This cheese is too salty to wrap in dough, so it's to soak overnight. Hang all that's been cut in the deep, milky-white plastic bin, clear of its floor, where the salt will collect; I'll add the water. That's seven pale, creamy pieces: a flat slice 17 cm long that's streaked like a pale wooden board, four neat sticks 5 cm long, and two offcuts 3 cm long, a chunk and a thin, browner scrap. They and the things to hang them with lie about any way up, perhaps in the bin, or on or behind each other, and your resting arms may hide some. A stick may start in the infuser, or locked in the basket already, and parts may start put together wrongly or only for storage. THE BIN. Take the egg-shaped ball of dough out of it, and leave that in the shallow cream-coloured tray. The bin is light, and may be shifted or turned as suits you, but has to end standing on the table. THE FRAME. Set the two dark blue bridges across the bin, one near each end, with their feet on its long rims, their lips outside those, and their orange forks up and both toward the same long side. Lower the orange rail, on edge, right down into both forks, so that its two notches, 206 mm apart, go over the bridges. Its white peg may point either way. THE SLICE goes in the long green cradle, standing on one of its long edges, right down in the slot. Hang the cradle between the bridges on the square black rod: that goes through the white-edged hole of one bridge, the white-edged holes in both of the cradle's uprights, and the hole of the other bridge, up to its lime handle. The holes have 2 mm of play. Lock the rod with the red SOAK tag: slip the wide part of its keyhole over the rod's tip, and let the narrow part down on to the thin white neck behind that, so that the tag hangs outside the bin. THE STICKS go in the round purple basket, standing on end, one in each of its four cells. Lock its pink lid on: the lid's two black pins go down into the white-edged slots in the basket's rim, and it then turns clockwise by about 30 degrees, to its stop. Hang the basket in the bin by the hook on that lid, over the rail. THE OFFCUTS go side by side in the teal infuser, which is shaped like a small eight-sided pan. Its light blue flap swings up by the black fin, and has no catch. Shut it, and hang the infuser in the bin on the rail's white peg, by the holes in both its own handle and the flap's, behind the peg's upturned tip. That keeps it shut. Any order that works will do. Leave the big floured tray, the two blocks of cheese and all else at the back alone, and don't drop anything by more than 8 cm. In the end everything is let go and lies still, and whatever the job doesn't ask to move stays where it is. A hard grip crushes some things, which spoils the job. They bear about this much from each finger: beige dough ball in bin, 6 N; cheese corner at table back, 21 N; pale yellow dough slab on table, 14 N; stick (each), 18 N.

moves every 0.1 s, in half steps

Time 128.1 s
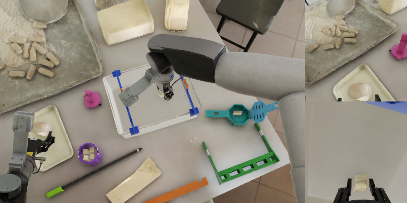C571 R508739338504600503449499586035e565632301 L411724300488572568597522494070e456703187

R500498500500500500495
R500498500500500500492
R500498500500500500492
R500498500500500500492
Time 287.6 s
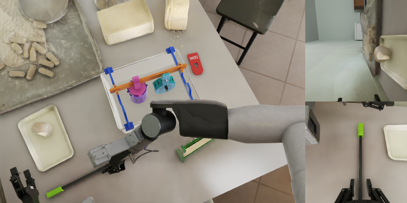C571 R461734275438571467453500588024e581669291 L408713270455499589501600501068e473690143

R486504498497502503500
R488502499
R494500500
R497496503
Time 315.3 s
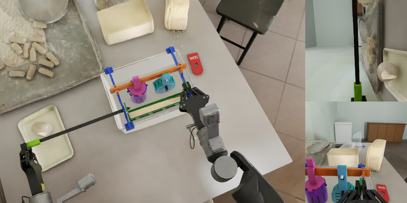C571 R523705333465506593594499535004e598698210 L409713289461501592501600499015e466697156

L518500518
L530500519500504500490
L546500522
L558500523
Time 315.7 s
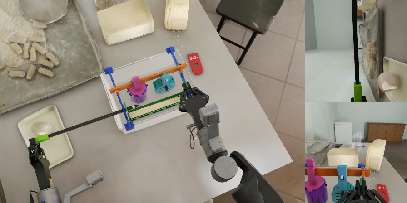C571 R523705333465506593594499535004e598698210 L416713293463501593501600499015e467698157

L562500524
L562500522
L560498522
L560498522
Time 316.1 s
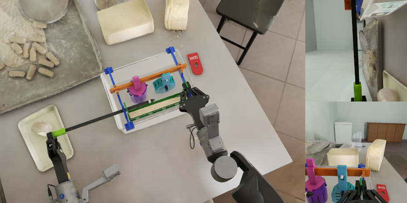C571 R523705333465506593594499535004e598698210 L426713296463501593501600499015e472699159

L562498524
L556498522e502504509
L547498518e492502506
L539500516
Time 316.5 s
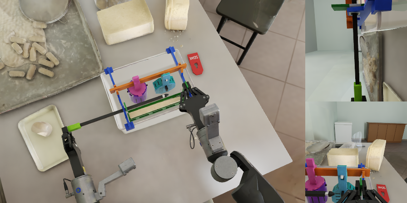C571 R523705333465506593594499535004e598698210 L436713300463501593501600499015e473699160

L524500509
L519502507
L519502507e487502502
L521502508e482502503
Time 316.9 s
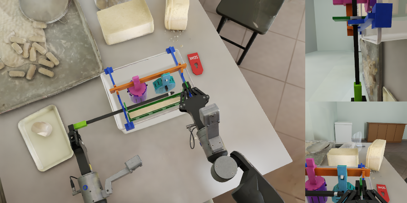C571 R523705333465506593594499535004e598698210 L441713302463501593502600499015e473700161

L519500507
L515500504
L513502504
L515502504
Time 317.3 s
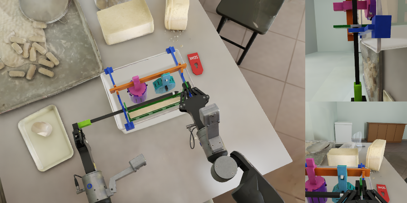C571 R523705333465506593594499535004e598698210 L444713303463501593501600499015e473700162

L513502506e486502504
L507502504e485500502
hold
hold
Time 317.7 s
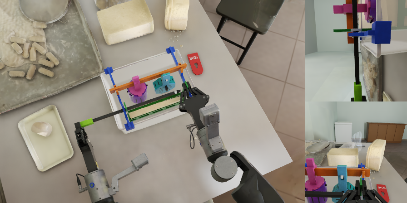C571 R523705333465506593594499535004e598698210 L445713304463501593501600499015e471700162

hold
L506500502
L510500503
L515500504
L519502507
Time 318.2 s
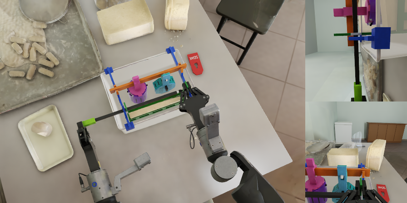C571 R523705333465506593594499535004e598698210 L447713304463501593501600499015e472700163

L522502509
L522500509e491502508
L522500509e487502509
L522500509
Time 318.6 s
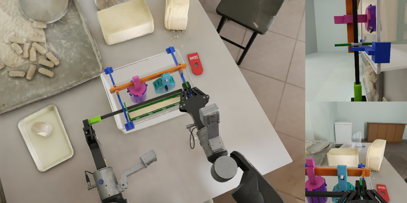C571 R523705333465506593594499535004e598698210 L451713306463501593501600499015e471701165

L522502509
L522502509
L524500509
L526500510e492504512
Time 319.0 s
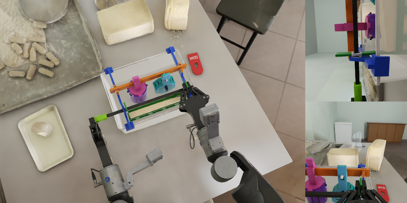C571 R523705333465506593594499535004e598698210 L456713307463501593501600499015e473701166

L528502510499500498490e489504516
L532500511
L530500511
L526500510
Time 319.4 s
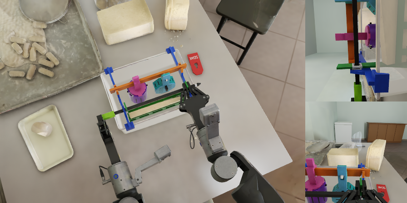C571 R523705333465506593594499535004e598698210 L461713309463502593502600499015e472702169

L521500508e490504514
L511500505e482502511
L513500506
L513502504
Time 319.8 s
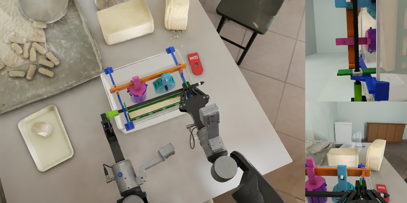C571 R523705333465506593594499535004e598698210 L464713310463502593502600499015e471703171

L515502504
L515502506e490502512
L511500505e484502512
L508500502
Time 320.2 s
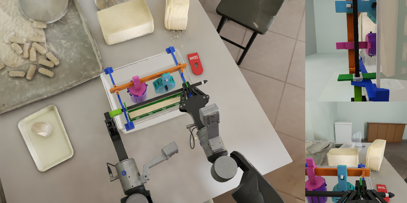C571 R523705333465506593594499535004e598698210 L466712311463502593502600499015e470703172

hold
hold
hold
R500500500500500500519
R500500500500500500518
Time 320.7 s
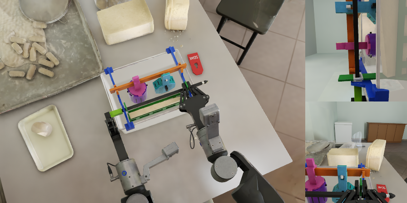C571 R523705333465506593594499535013e598698210 L466713311463502593502600499015e469703172

R500500500500500500514
hold
hold
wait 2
R510486474
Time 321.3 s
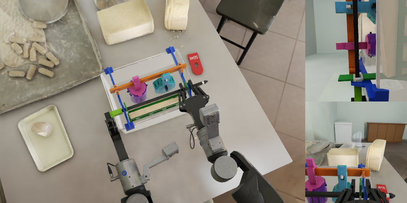C571 R523704333465506594594499535020e599698209 L466713311463502593502600499015e469703172

R519472449
R517482457
R518500480504492485500
R524508495512484472500
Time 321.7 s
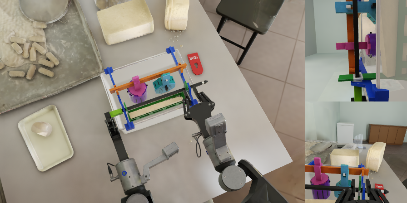C571 R526701326461505592592493539020e605693205 L466713311463502593502600499015e469703172

R534510504516482467500 Le484500506
R534512506516482467500 Le481500507
R533514508514482467500 L501500502
R533516508514480467500 L503500503
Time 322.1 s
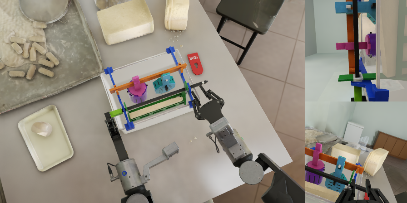C571 R531702327450505586581469549020e617687210 L466713311463502593502600499015e468703173

R533514508516480467500
R535514508516482465500
R533514508514482467500
R533514508514482467500
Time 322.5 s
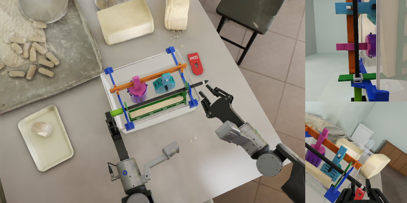C571 R536704328441508580567449554020e626680215 L466713312463502593502600499015e468703173

R533514509516480467500 Le484500506
R533514509516480467500e543452538 Le484500506
R532514513516482467500
R528514512516482467500
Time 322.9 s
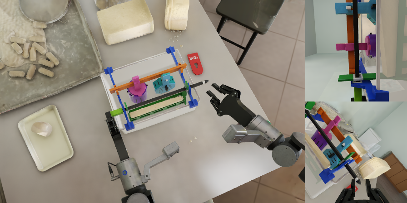C571 R542706330431514571542428555020e635671223 L466713312463502593502600499015e466703174

R525514514516482467500
R523514515514480467500
R522512519514480467500
R521512521516482467500
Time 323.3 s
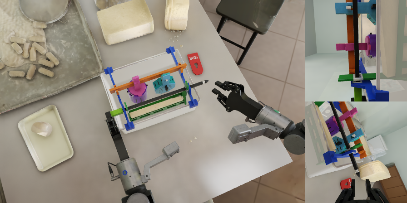C571 R546709332426523563517415551020e639664230 L466713312463502593502600499015e466703174

R517512521516482467500
R515512521515480469500
R514508525515480469500
R513510527515480469500
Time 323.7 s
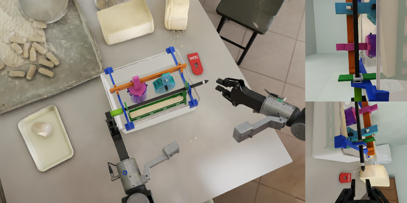C571 R548711336424534555490410542020e641658239 L466713312463502593502600499015e465703174

R507510525515478469500
R505514524513478468500
R503512526511478468500 Le489500503
R500512527511478468500 Le488500505
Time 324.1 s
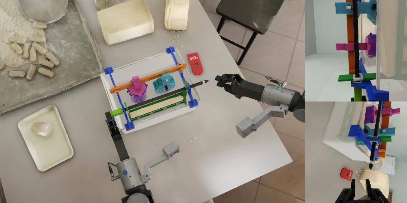C571 R549715340425547546464412531020e640652249 L466713312463502593502600499015e465703174

R497510530511478468500
R495508532511480468500
R492504535515480469500
R488504534515480471500
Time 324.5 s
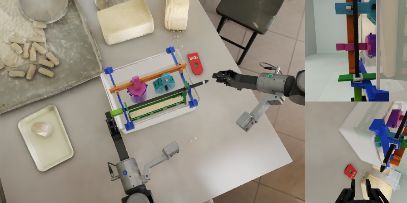C571 R548719344431562538439422516020e637654256 L466713312463502593502600499015e464703174

R486506533514482473500
R486504535514482473500
R485508531515484471500
R482508532517484471500
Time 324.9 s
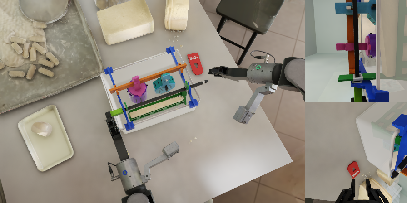C571 R547722350442573537422438500020e631662262 L466713312463502593502600499015e464703175

R481512530517482471500
R481514530515484471500
R481512528515484471500
R480512527515482471500
